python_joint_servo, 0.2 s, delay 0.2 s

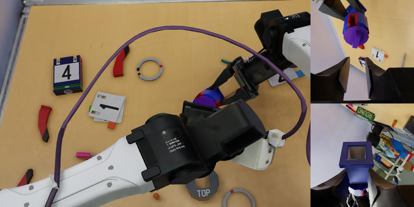R joints 16 133 112 -75 -60 51, 353 -36 147, -30 82 -49, -71 -53 -46, 31. L joints -64 99 98 -59 -28 47, 271 -1 237, 62 -18 -76, -75 14 -65, 29. Camera 2 -2 854, 43 12 -90, 6 -99 -10
right.servo_j([0.271, 2.318, 1.959, -1.314, -1.042, 0.885])
right.gripper.move(0.031)
left.servo_j([-1.116, 1.727, 1.711, -1.032, -0.497, 0.814])
left.gripper.move(0.029)

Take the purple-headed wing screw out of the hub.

right.gripper.move(0.016)
left.servo_j([-1.145, 1.724, 1.662, -0.980, -0.512, 1.097])
left.gripper.move(0.030)
